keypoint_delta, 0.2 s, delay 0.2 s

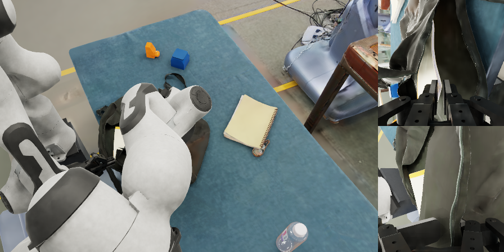R -137 880 551, -51 83 24, 81 55 -21, 0. L -268 965 480, 63 49 60, -34 87 -35, 6. Camera 1048, 0 84 54, 100 0 0

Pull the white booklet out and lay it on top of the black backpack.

R499504498504502496497497498 L500502500502494504497505499
